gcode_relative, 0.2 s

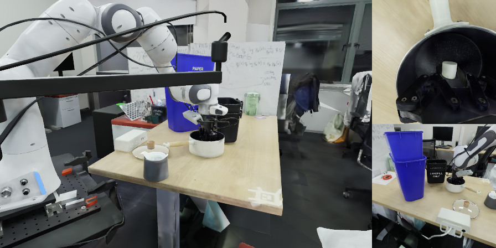R 681 -76 19, 0 0 -100, 30 95 0, 43. Camera -32 -777 434, 61 74 -29, 77 -64 1

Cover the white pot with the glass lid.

G91 G1 X-0.4 Y-0.1 Z-0.1 A0.0 B0.0 C0.0 S42.3
